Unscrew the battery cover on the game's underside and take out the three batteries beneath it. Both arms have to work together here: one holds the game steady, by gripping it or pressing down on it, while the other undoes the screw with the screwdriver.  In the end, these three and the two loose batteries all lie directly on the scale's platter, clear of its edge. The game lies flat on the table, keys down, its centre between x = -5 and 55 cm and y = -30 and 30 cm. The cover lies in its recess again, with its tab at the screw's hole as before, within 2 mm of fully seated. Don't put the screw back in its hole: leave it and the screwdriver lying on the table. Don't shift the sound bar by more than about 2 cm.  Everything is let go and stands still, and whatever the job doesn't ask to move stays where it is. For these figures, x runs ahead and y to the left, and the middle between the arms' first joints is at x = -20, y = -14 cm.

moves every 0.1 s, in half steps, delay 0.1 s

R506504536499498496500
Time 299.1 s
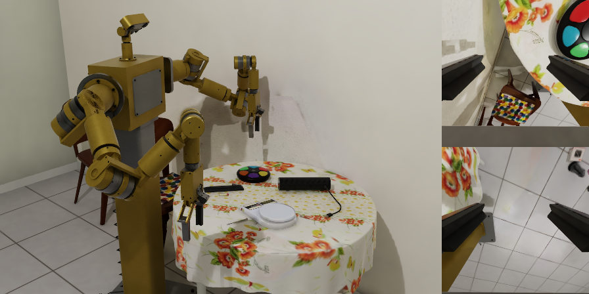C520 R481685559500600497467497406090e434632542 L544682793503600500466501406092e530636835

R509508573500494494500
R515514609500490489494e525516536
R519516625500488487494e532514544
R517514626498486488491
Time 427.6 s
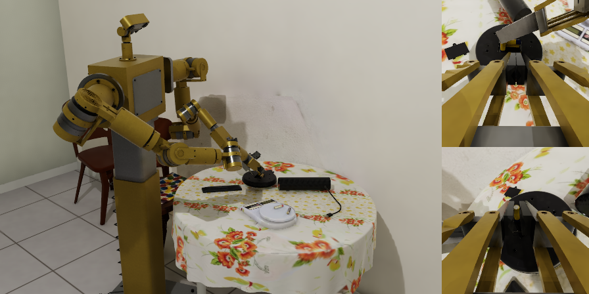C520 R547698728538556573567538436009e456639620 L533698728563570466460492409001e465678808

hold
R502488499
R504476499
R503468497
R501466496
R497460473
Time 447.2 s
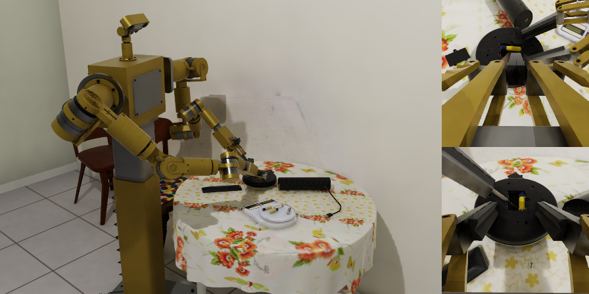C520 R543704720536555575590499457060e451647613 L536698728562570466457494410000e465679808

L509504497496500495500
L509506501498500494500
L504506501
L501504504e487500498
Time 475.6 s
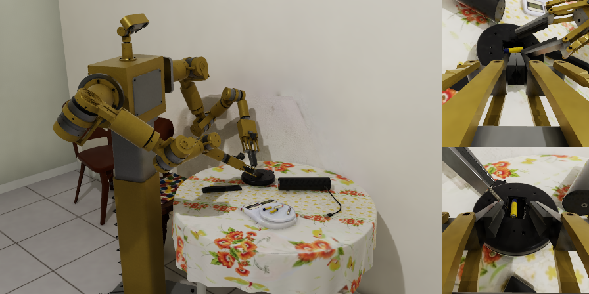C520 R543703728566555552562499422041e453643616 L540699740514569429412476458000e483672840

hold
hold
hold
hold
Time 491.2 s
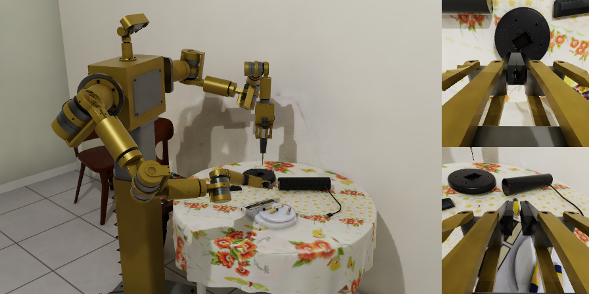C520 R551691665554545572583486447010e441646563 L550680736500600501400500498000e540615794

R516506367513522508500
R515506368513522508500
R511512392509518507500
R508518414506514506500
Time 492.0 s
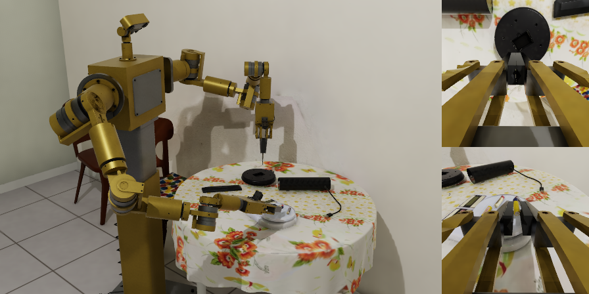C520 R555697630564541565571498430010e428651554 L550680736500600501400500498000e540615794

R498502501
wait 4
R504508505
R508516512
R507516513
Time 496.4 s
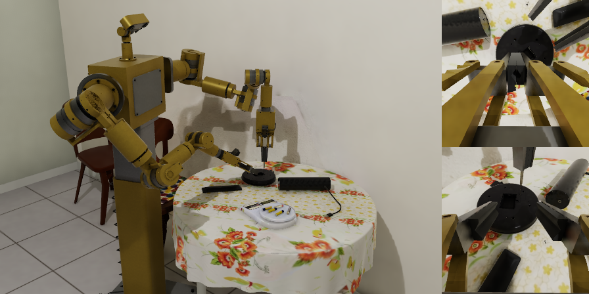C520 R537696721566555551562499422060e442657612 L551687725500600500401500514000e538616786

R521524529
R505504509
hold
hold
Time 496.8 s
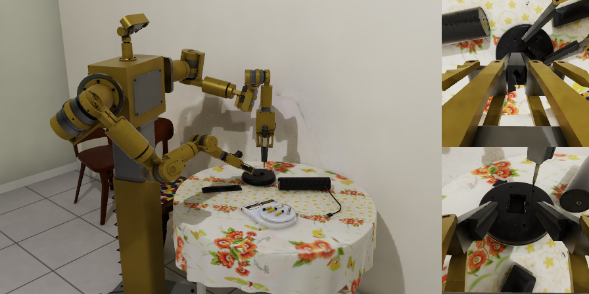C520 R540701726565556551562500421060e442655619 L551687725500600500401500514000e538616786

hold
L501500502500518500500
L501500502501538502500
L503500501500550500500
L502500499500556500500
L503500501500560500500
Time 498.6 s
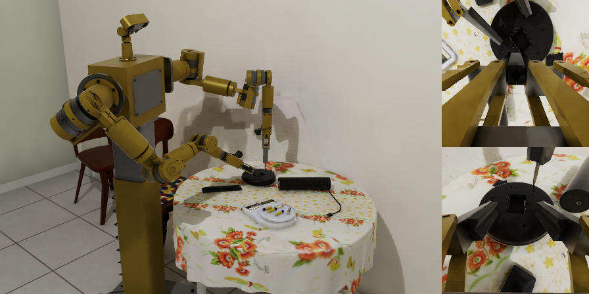C520 R540701726565556551562500421060e442655619 L552688726500600500506500600000e539612789

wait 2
L516496533500494500500
L529494564500488500500
L542496593500482500500
L547496609500478500500
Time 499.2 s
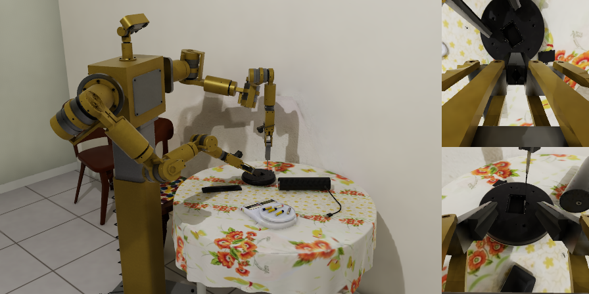C520 R540701726565556551562500421060e442655619 L556686734500600500500500600000e541613795

L546496607500480500500
L542498595500482500500
L525514559500488500500
L512528528
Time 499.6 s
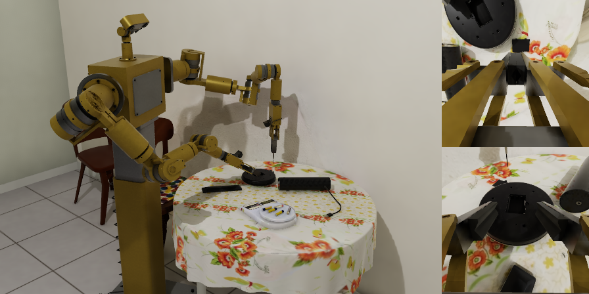C520 R540701726565556551562500421060e442655619 L565686754500600500486500599000e542615811

L501536510
L499540504
L497526503
L497508503
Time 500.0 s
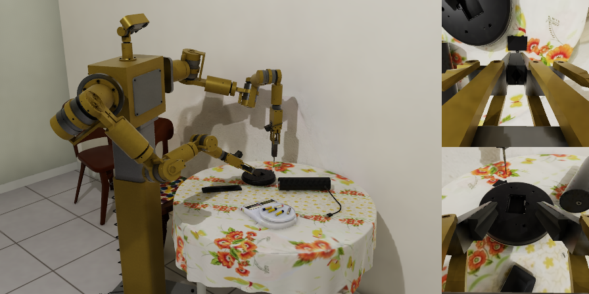C520 R540701726565556551562500421060e442655619 L565693756500600500485500599000e541618814

hold
hold
L501506502
L501510502
L501512504
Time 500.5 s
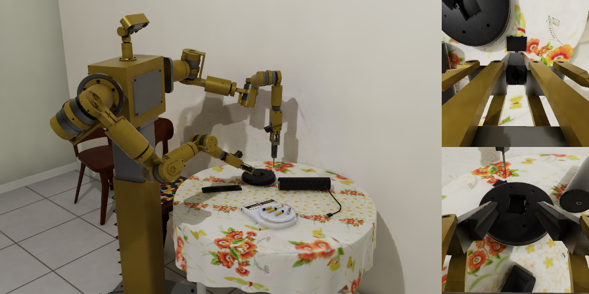C520 R540701726565556551562500421060e442655619 L565694756499600500485500599000e541618814

L501512504
L499508504
hold
hold
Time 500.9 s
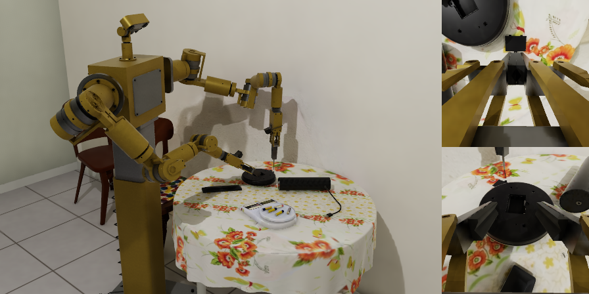C520 R540701726565556551562500421060e442655619 L565696756499600500485500599000e540619815

hold
hold
L500502500
L500506500
L500506500
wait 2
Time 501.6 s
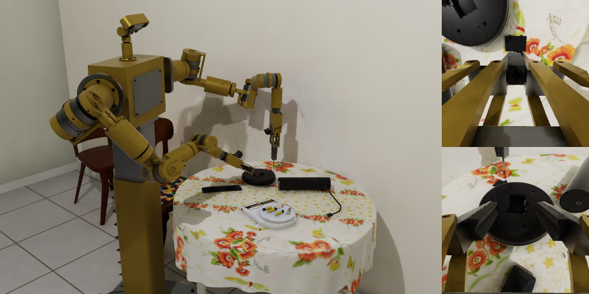C520 R540701726565556551562500421060e442655619 L565696756499600500485500599000e540620815

hold
L500504500
L500506500
L500508500
L500510500
L498510501
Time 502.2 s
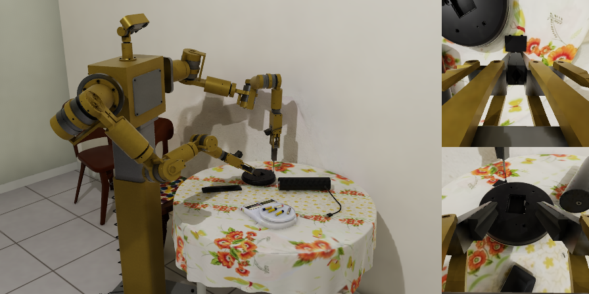C520 R540701726565556551562500421060e442655619 L565698756500600500486500599000e540620815

L498510501
L500508500
L500510500
L498508501
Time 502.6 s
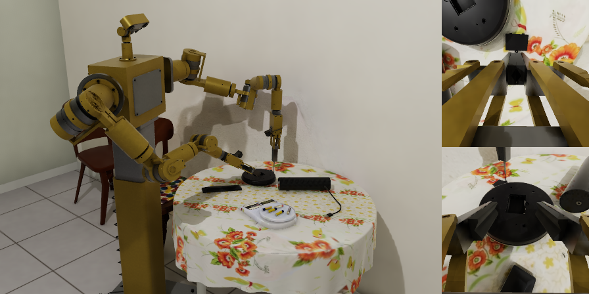C520 R540701726565556551562500421060e442655619 L566699756500600500486500599000e540621816

L496506501
L497500503
L497496503
L498490501
L498482501
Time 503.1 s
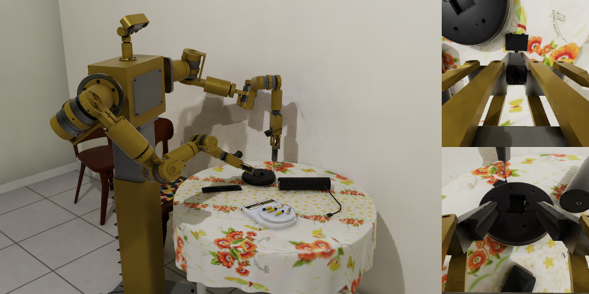C520 R540701726565556551562500421060e442655619 L566699756500600500486500599000e540621815

L500464500
L501450497
L503444497
L503444497
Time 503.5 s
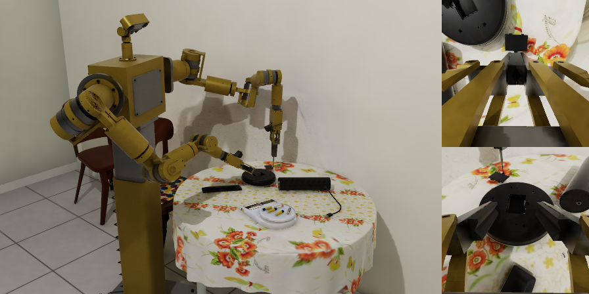C520 R540701726565556551562500421060e442655619 L565692758499600501485499599000e541618815

L503466497
L502490495
hold
hold
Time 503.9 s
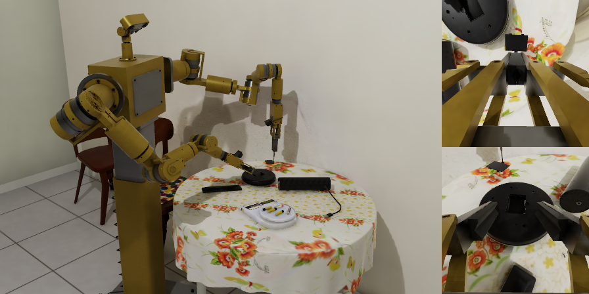C520 R540701726565556551562500421060e442655619 L566686757500600501486499599000e542615814

R497498497500500500489 L488496479500522500500
R492496494500498500489 L476492456500544500500
R492494494500500500480 L467494437500558500500
R493496492497500499487 L462498429500566500500
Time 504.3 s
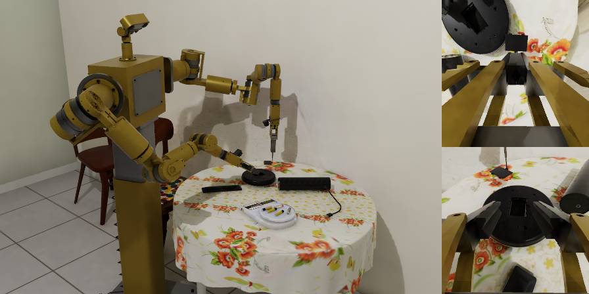C520 R539699726565555552562500422048e442655619 L563685751500600501508499600000e542614809

R490496495500500500480 L459500425500568500500
R489496493500500500487 L459500425500570500500
R489496493500500500480 L459502427500568500500
R490496495500500500487e505498485 L459502427500566500500
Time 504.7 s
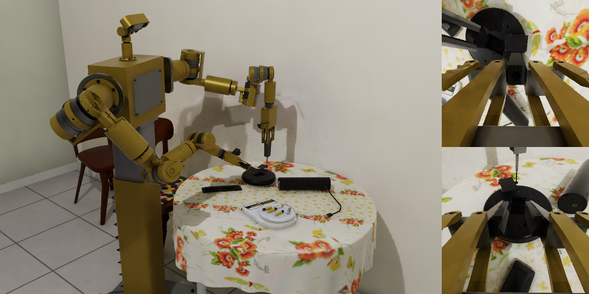C520 R537697725565555552562500422024e442656617 L555686737500600501556500583000e541613798

R491498493500500500479e507496485 L469502441500554500500
R493496492499500498487 L475502454500540500500
R496496495 L488510477500520500500
L495516491
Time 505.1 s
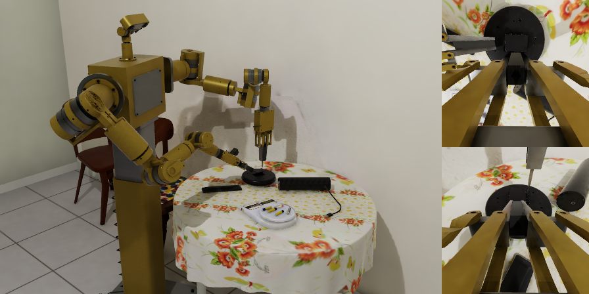C520 R535697724566555552562500422000e442656615 L549686726500600501582500557000e539611788

L500510500
L498504501
hold
hold
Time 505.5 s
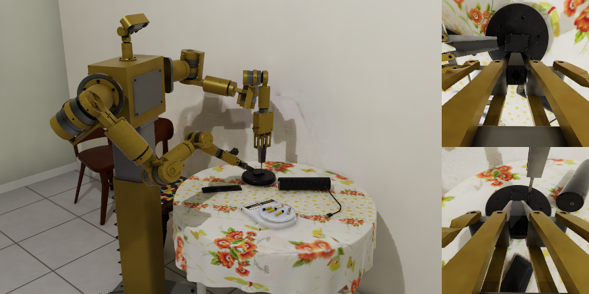C520 R535696724566555552562500422000e442656615 L548688725499600501583500556000e539612788

L503502501
L504504501
L504506501500498500500
L503506501
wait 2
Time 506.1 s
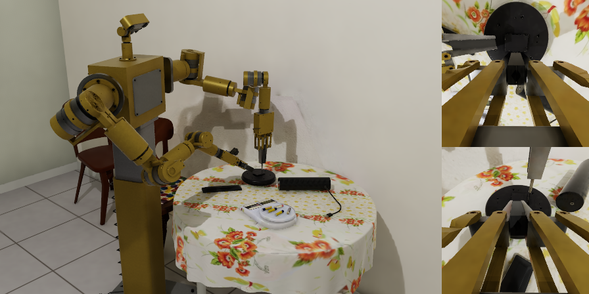C520 R535696724566555552562500422000e442656615 L549689725499600501582500557000e539612788

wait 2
L500504500
L500506500
L500506500
L500508500
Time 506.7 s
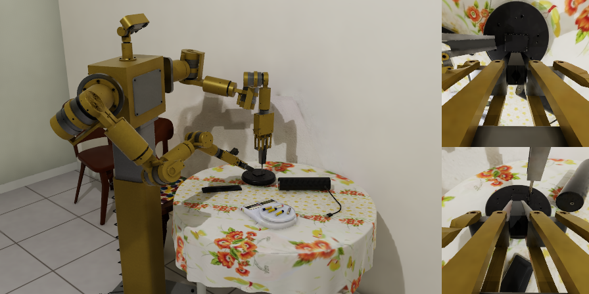C520 R535696724566555552562500422000e442656615 L549689725499600501582500557000e539613788

L500506500
hold
hold
hold
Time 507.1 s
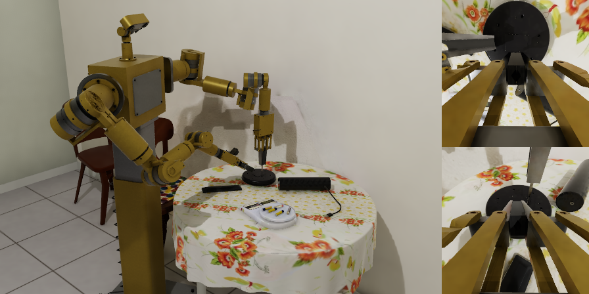C520 R535696724566555552562500422000e442656615 L549690725499600501582500557000e539613788

R510506505
R519512512
R524514513
R524510515
R524512513
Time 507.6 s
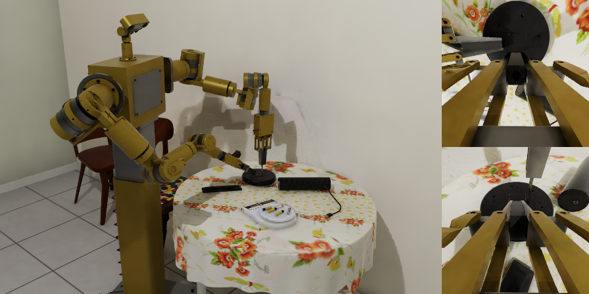C520 R539700725566556551562499422000e443655617 L549690725499600501582500557000e539613788

R522510515
R514506510
R504500505e509490501
hold
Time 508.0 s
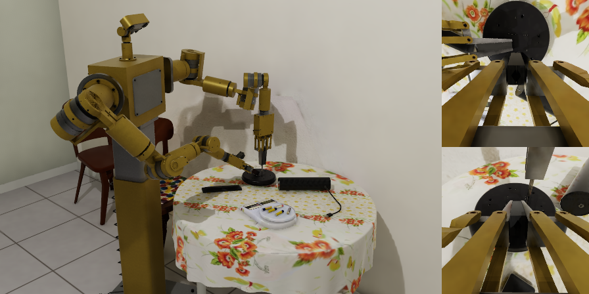C520 R543702727566556551562499421000e445652620 L549690725499600501582500557000e539613788

hold
hold
hold
R503502501
R503506503
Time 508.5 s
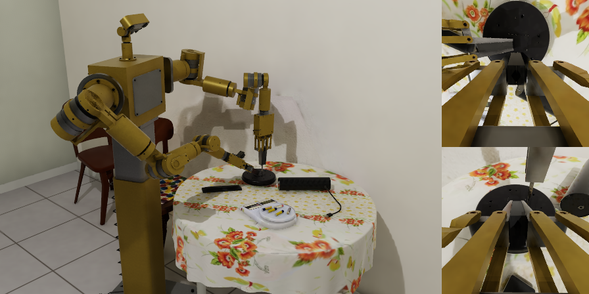C520 R543702727566555551562499421000e445651620 L549690725499600501582500557000e539613788

R503508503
R504506505
R501506502
R499508498
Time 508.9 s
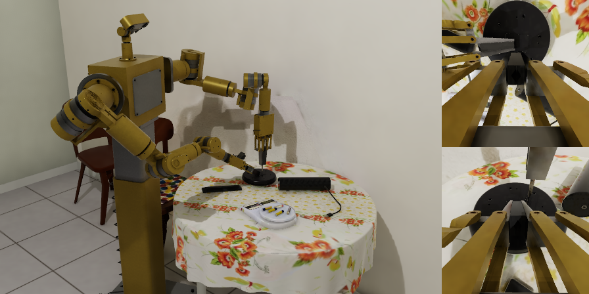C520 R543703728566555551562499422000e445651621 L549690725500600501582500557000e539613788

R499510496
R498510494
R499506496e506496494
R497504499e507494495
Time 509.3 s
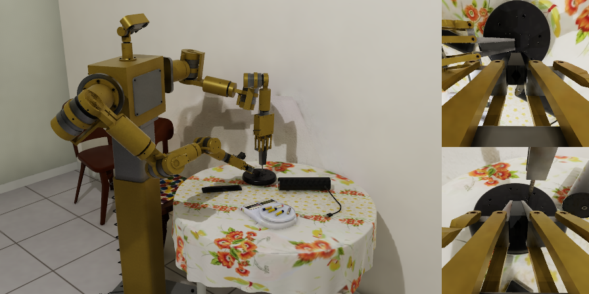C520 R544703728566554552562499422000e445651621 L549690725500600501582500557000e539613788

L500494500
L500490500
L500488500
L500486500
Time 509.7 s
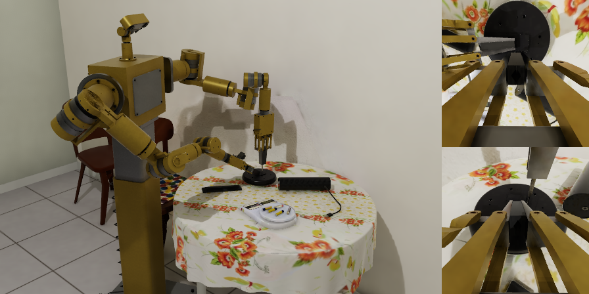C520 R544703729566554552562499422000e446651620 L549690725500600501582500557000e539613788

R503494501 L500478500
R503488503 L502472499
R501484504500500500514 L501482497
R499484504500500500506 L501494497
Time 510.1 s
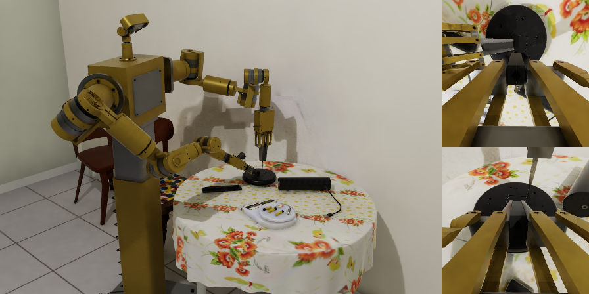C520 R543703728566555551562499422000e446651620 L549686726500600501582500557000e539611788

R479480495500500500540
R459476485500500500540
R472482493500498500535
R492500496500498500516
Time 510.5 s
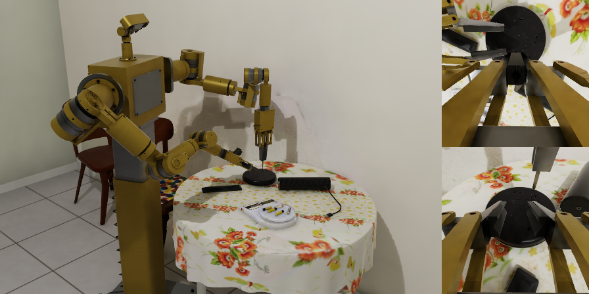C520 R539698727565555552562500422039e446652618 L549685726500600501582500557000e539611788

R502500499500500500505
hold
hold
hold
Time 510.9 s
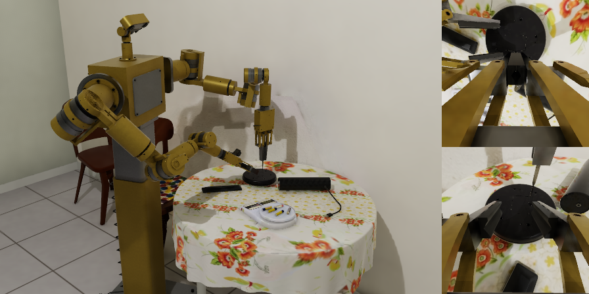C520 R538699727565556552562500422048e446652616 L549685726500600501582500557000e539610788

hold
R490472491
R481446481
R473438454501504497500 L494490508497490491500
R468442427499508498500 L489482517496480482500
R462450399499512498500 L481494530496468470500
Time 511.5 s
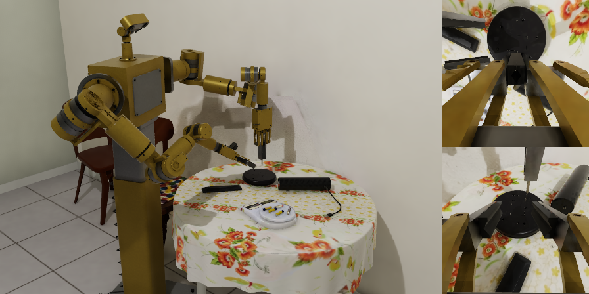C520 R533688720566556550561500420048e446653611 L548683726504600500578497562000e539611789

R459452385500514500500 L474508539494456458500
R457456377500514500500 L467516544493458456500
R459454379499514498500 L464516542493458456500
R465462396499512498500 L463518539494458458500
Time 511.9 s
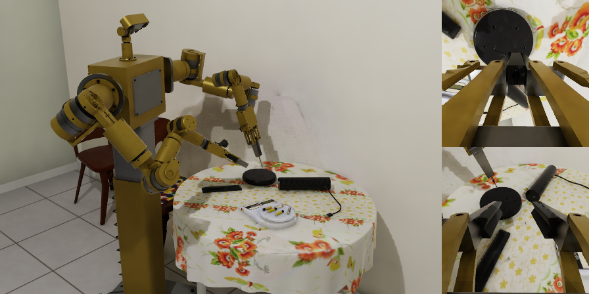C520 R524678697571555543552500415048e445655596 L545684735535594502548481586000e537618789

R472466414499510498500 L460518537494458458500
R486482454e512480462 L462522537495458457500
R500494487e517476477 L463528532495458457500
R505498496 L464534530495458457500
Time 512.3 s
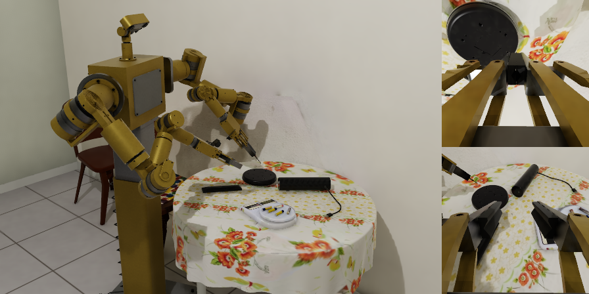C520 R519673683574555539547500412048e445654587 L539686744562577515506477597000e527630775

L468540528496456459500e427544439
L474546528496454459500e431530444
Re513482489 L486542526495454455500
Re517476488 L483546525494458460500
